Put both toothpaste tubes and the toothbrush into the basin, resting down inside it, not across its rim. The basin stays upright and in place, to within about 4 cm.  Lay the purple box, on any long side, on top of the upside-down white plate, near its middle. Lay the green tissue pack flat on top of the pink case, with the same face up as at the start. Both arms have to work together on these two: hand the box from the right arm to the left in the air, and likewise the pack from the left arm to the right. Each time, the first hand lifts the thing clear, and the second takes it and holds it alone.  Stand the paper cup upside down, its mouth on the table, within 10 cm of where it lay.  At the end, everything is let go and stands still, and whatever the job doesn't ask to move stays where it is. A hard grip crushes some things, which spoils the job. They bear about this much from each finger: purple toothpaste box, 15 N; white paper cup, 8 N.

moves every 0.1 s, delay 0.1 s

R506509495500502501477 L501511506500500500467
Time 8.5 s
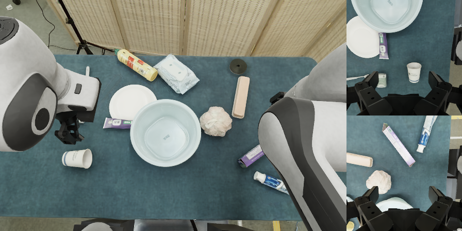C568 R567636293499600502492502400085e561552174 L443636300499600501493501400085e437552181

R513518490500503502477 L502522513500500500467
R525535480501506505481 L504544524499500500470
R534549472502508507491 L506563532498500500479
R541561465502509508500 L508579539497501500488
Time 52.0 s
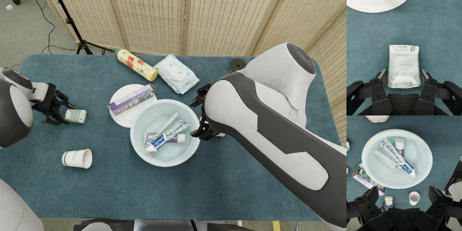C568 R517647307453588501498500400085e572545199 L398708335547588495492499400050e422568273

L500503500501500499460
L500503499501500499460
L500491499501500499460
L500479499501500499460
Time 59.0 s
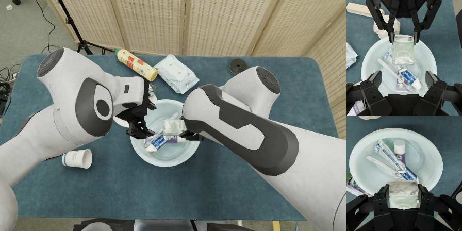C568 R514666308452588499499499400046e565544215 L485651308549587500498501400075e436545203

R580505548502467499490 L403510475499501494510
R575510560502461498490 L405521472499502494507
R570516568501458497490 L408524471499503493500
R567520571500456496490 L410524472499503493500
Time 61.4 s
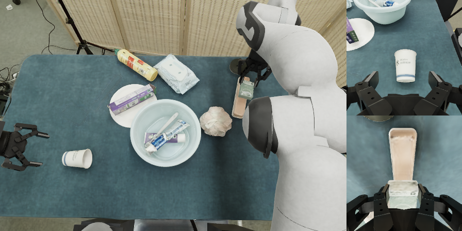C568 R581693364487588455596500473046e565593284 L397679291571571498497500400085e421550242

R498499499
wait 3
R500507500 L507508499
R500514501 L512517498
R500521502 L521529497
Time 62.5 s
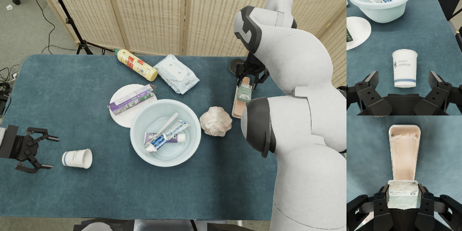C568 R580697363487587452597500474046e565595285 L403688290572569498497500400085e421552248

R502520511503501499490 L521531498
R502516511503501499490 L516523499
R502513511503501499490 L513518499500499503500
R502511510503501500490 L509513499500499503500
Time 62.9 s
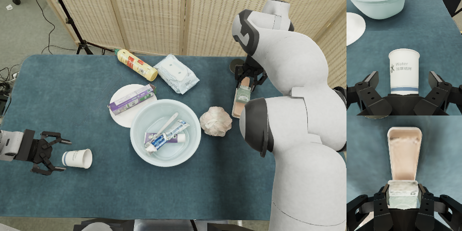C568 R580700363488587452597500474046e565597286 L409696290573569497497500400085e422555254

R502510510503502500490 L507509499501499503500
R502510509503502500530 L505507499
R502510509503502500530 L504506499
R501509508502501500530 L504505499500500503475
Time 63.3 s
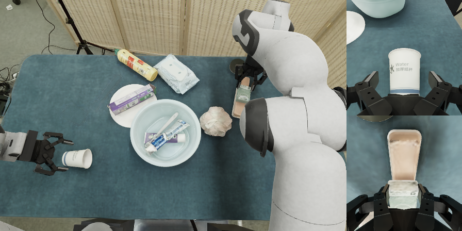C568 R581701363488587453597500474050e565598286 L410698290572569498497500400085e422555255

R500507505502501500521 L504505498500500503475
R499504504501501500512 L505504499500500502478
R498501502 L504502499500500501487
R499489504 L503500500
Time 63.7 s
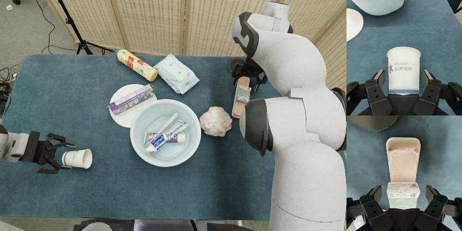C568 R581703365488588454597500474076e565599287 L411700289571570498497499400062e422555255

R500478506 L501498501
R501460507 L500497501
R501445506 L500497501
R502429503 L500497501
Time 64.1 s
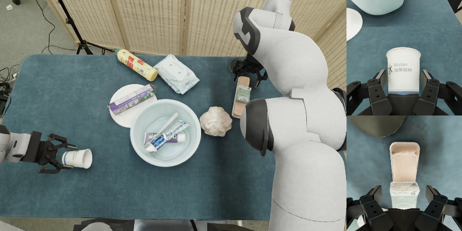C568 R581698368488589456597500474076e566599286 L411700289571571497497499400060e423555255

R502419501
R502417497
R502421493
R502435490497500498500
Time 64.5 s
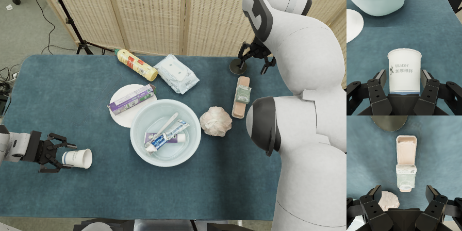C568 R581677371486589457596502473076e568596285 L411699290571571498497500400060e423555254

R502448489497500498500
R501468489496500498500
R501483489496500498500
R502492489496500498500
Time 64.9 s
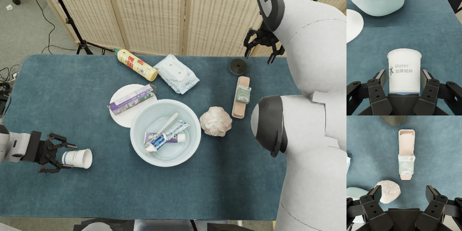C568 R581663371486590458596502473076e569592284 L411699290571571498497500400060e423555254

R502495489496500498500
R502495489496499498500
R502495489496499498500
R501496491497500499500
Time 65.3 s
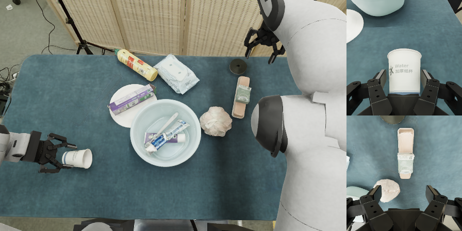C568 R582662371487589457596501473076e569592284 L411699290571571498497500400060e423555254

R500496494
R500496496
R499496498
R499497498
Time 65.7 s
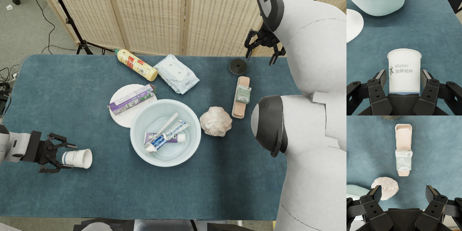C568 R582662369488588455596500473076e569592284 L411699290571571498497500400060e423555254

hold
hold
R500501499
R500502499
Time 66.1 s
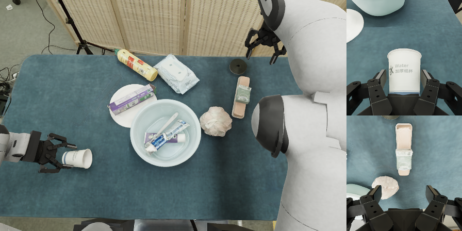C568 R582661369487588455596500473076e569592283 L411699290571571498498500400060e423555254

hold
hold
hold
hold
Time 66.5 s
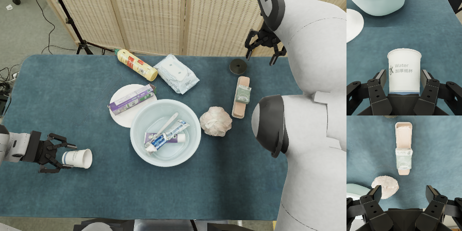C568 R582661368487588454596500473076e569592283 L411699290571571498498500400060e423555254

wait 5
L500502500
L500505500
L500507500
L501509500
L501511500
L502513501
L502514501
L502515503
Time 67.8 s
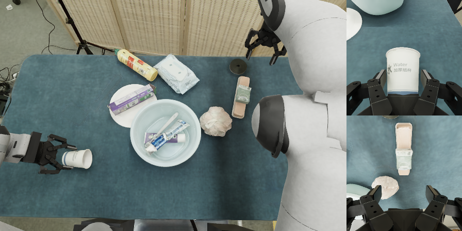C568 R582661369487588455596500473076e569591283 L411700289571570497497499400060e423555255

L502516504
L501516505
L501517506
L500517507503500500500
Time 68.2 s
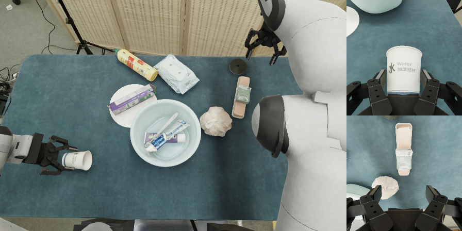C568 R582661369487588455596500473076e569591283 L412702288571570496497497400060e422556257

L501518507503500501500
L501520507
L500500500500500500500
hold
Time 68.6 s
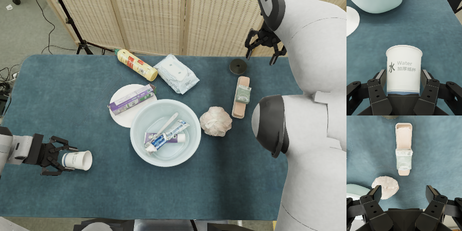C568 R582661369487588455596500473076e569591283 L412702288571570497498498400060e422557257

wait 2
L500496500
L500492500
L500482501
L501473501
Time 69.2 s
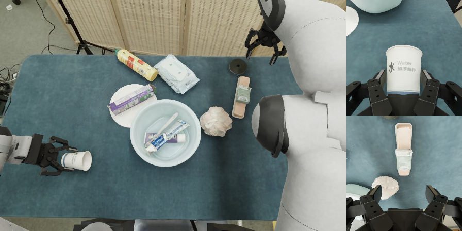C568 R582661369487588455596500473076e569591283 L411702287571570496497497400060e422556256

L503463502
L505457501
L507457500
L509460500
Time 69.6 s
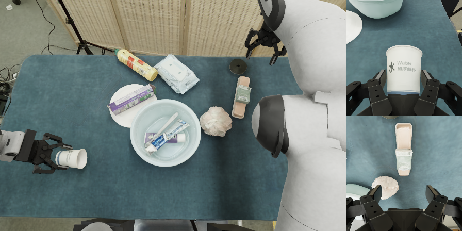C568 R582661369487588455596500473076e569591283 L410693288570571495497497400060e423552248

L510473499
L510484499
L510493498
L509498498
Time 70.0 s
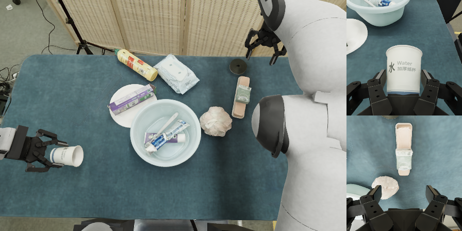C568 R582661369487588455596500473076e569591283 L410685288571571497498498400060e423549239

L508500498
L507500499
L506499499
L504499500
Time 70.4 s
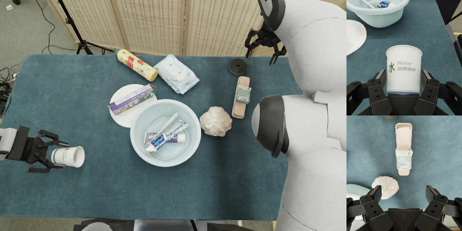C568 R582661369487588455596500473076e569591283 L411685288571570496497498400060e424548238

L502498501
L501498501
hold
hold
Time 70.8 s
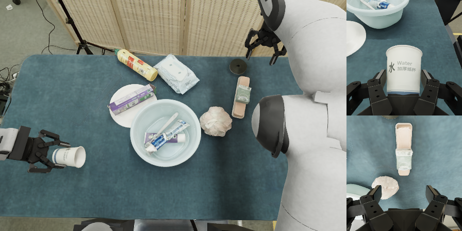C568 R582661369487588455596500473076e569591283 L412685288571570496497498400060e424548238

hold
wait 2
L502500502499498511500
L503499503497496523500
L506497504496496533500
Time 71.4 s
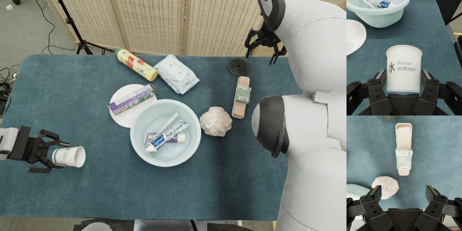C568 R582661369487588455596500473076e569591283 L411685288568573496499496400060e424548235

L511493506497495537500
L513491507499495539500
L512493506500494540500
L509497504500494540500
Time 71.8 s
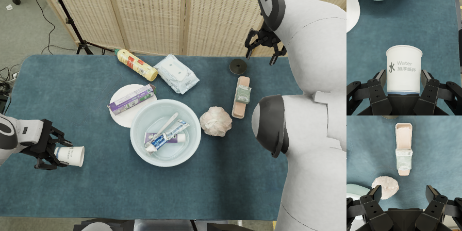C568 R582661369487588455596500473076e569591283 L413685289538592491505488401060e429545219

L506500503499494540500
L501504502498494540500
L499507502498494540500
L497510503497494539500
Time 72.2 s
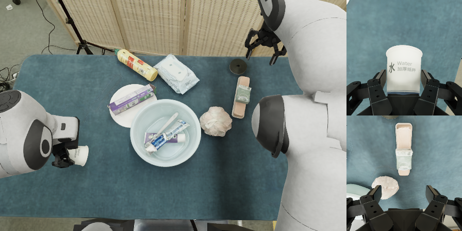C568 R582661369487588455596500473076e569591283 L416684290498599488515489402060e436544211

L497511504497495538500
L497514504496495538500
L497515505494494538500
L498515509494494537500
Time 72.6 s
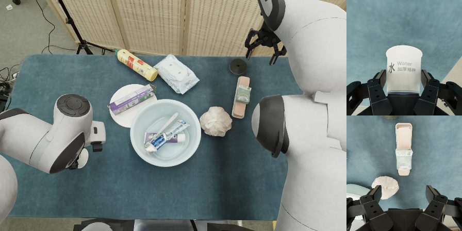C568 R582661369487588455596500473076e569591283 L416686288458590485524494403060e442544217

L500516512493494537500
L502525514494495529500
L505534514495496522500
L507538512496497512500
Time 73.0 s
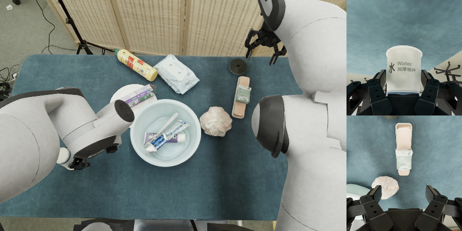C568 R582661369487588455596500473076e569591283 L414687288430568478531501405060e442546234

L506536510496498506500
L506530509497499502500
L504524508
L503517508
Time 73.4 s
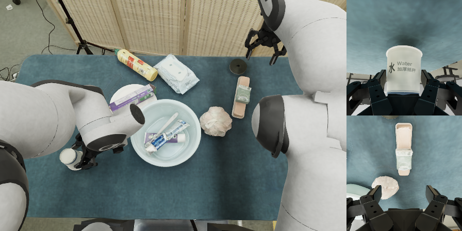C568 R582661369487588455596500473076e569591283 L414695289425562475533502406060e439551250

L503512507
L503509507498501500525
L503508506498501500525
L503507506498501500522
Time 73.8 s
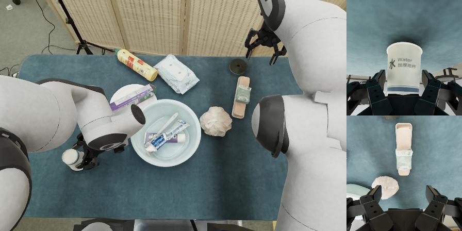C568 R582661369487588455596500473076e569591283 L415697289425562475533502406071e438553253

L503508506498501500514
L508497507498501500506
L513485507
L518467507
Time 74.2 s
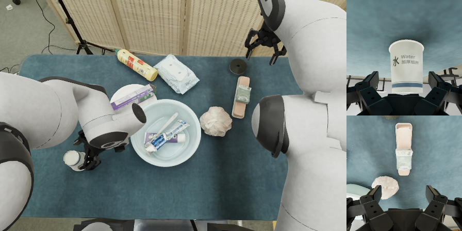C568 R582661369487588455596500473075e569591283 L415697290425561475533501406085e438553254

L523452506
L521439504
L517431502
L511434499
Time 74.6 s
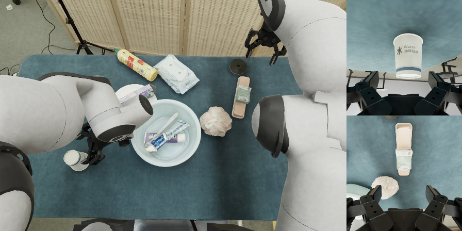C568 R582661369487588455596500473075e569591283 L420687294424560474533501406085e441551248

L506440496
L503459493
L502476491
L502489489
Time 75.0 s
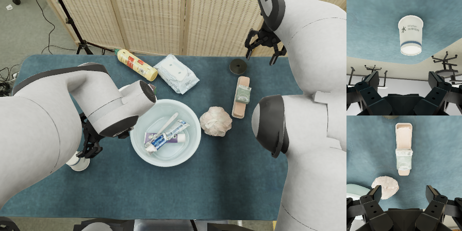C568 R582661369487588455596500473075e569591283 L422672296424560475533502405085e445546234

L502497487
L502499487
L502498488
L502497491
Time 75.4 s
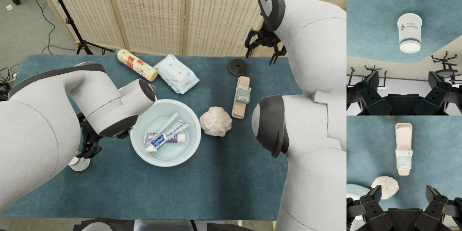C568 R582661369487588455596500473075e569591283 L422671294425560474533500406085e445546231

L501496494
L500497497
hold
hold
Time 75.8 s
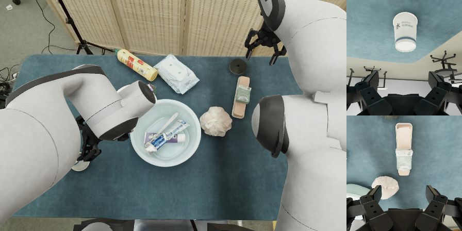C568 R582661369487588455596500473075e569591283 L423670293425560474532500405085e446545229

L500502502
L500503502
L500503502
L500503502
L500503502
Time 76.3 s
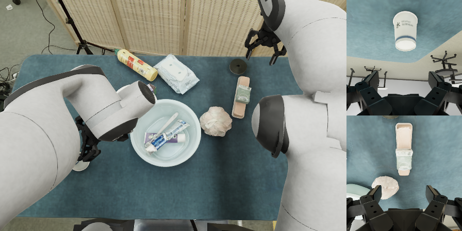C568 R582661369487588455596500473075e569591283 L423670293425561474532500405085e446545228

L500503501
L500502501
L500502501
hold
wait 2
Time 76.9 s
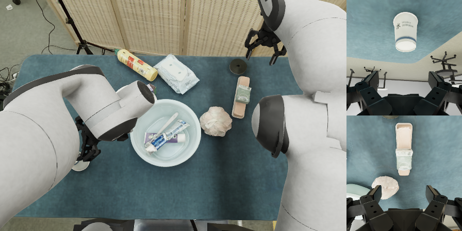C568 R582661369487588455596500473075e569591283 L423670293425561474532500405085e446545228

hold
hold
L500499502
L500499502
L500499502
L500499502
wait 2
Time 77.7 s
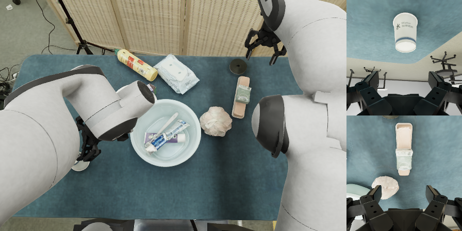C568 R582661369487588455596500473075e569591283 L423670293425561474532500405085e446545229

hold
hold
hold
hold
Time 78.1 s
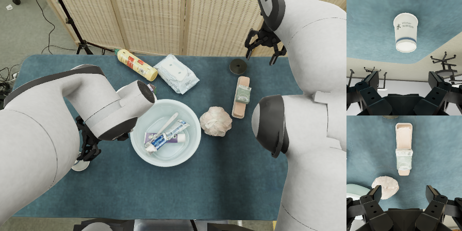C568 R582661369487588455596500473075e569591283 L423670293425561474532500405085e446545229

hold
hold
hold
hold
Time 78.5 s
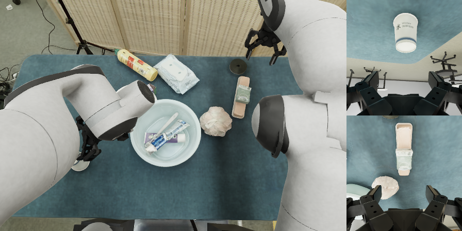C568 R582661369487588455596500473075e569591283 L423670293425561474532500405085e446545229

done
